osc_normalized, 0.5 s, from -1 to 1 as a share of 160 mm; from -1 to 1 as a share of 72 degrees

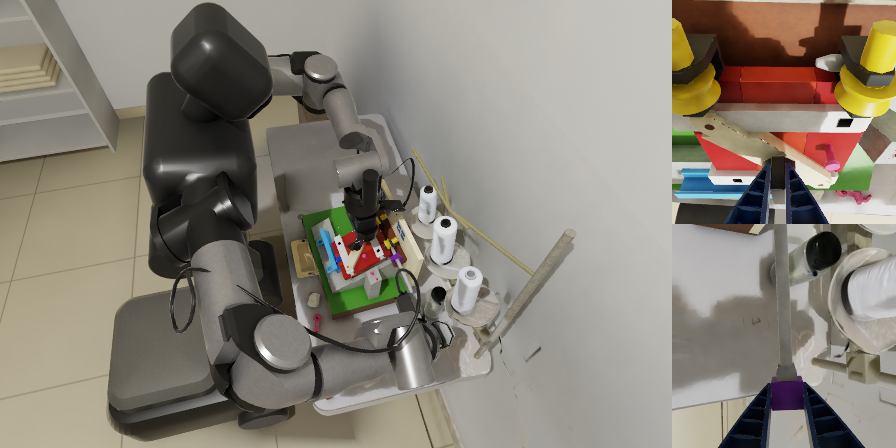R 413 -401 168, 44 27 -85, 88 4 47, 22. L 321 -84 166, 5 -1 -100, 10 -100 1, 10. Camera 115 -677 1085, 14 58 -80, 97 -23 0

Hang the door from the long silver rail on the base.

[-0.002, 0.044, 0.002, 0.000, 0.000, 0.000, 1.00, 0.000, 0.000, 0.000, 0.000, 0.000, 0.000, 1.00]
